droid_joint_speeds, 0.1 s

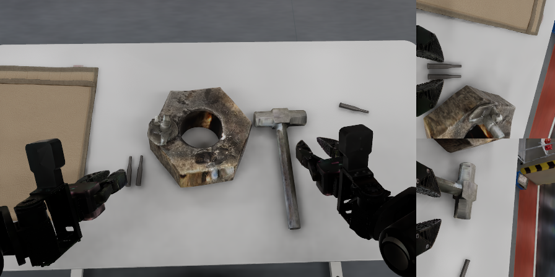R joints 3 -43 12 -117 -53 39 -22, 501 -261 71, 78 13 -61, 16 -99 0, 34. L joints -13 66 -42 -128 98 15 45, 423 177 91, 63 -24 -74, -2 -95 30, 28. Camera 149 -4 864, 42 -3 -91, -2 -100 2

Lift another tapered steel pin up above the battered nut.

[0.27, -0.62, -0.23, 0.20, 0.04, -0.31, 0.98, 0.64, -0.06, -0.07, -0.01, -0.13, -0.04, 0.07, 0.19, 0.70]
